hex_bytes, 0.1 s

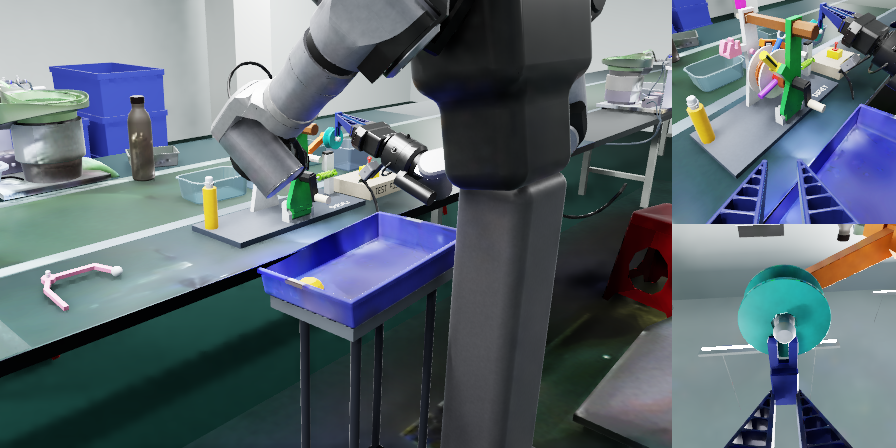R 15 256 1513, -73 -27 62, -65 0 -76, 17. L -103 268 1083, 1 27 96, 100 0 -2, 24. Camera 473, 0 33 94, 100 -1 0

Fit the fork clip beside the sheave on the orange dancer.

8188057F9800800800FFF800800800800800800C24
